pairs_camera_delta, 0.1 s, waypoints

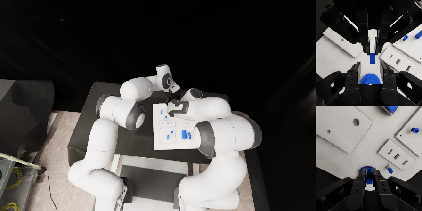R 150 45 1200, -17 35 92, -77 53 -35, 11. L 123 8 1215, 31 79 52, -77 53 -35, 36. Camera 1156, 2 -53 -85

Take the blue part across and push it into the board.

R: rotation rx=+0.2 ry=+0.0 rz=+0.2 grip=-11 | L: position x=+1 y=+12 z=+4 rotation rx=+0.5 ry=-0.4 rz=+0.1 grip=-1
